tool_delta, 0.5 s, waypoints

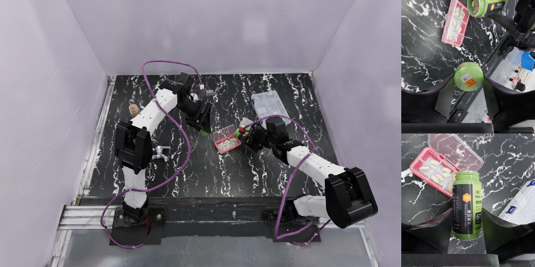R 200 869 476, -55 61 57, 49 -32 81, 49. L 7 790 477, 68 73 -10, 60 -63 -49, 48. Camera 952, -1 87 50, 100 2 0

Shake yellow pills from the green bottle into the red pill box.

R599447449529550531458 L469602407509530420456
